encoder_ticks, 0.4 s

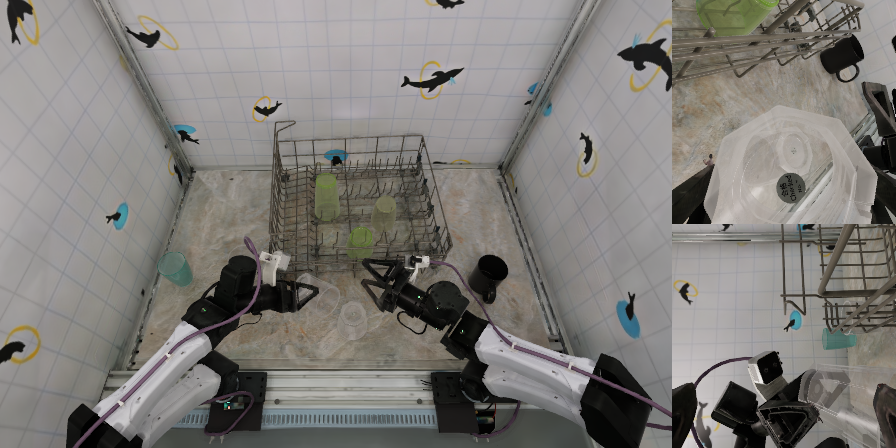R joints 50 50 16 33 -6 91, 199 -42 242, 56 83 -2, -2 -2 -100, 95. L joints -30 43 29 -20 31 -32, 185 102 189, 37 -79 -48, -41 -61 68, 71. Camera -171 15 971, 57 2 -82, 0 -100 -2
2617,2615,2231,2419,1977,3082,95,1707,2535,2380,1815,2400,1688,71

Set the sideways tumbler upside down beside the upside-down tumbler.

2616,2613,2232,2412,1975,3081,95,1660,2581,2439,1644,2294,1953,66
